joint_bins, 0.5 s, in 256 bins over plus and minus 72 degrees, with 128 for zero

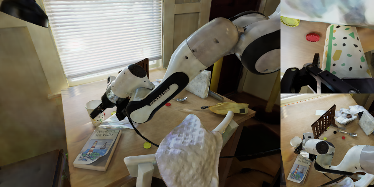R joints 41 81 -19 -56 7 178 19, 788 446 67, 67 23 -71, -32 95 0, 88. Camera 169 731 501, 64 -60 -47, -71 -70 -6

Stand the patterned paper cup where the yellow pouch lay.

128 128 128 127 128 129 128 237
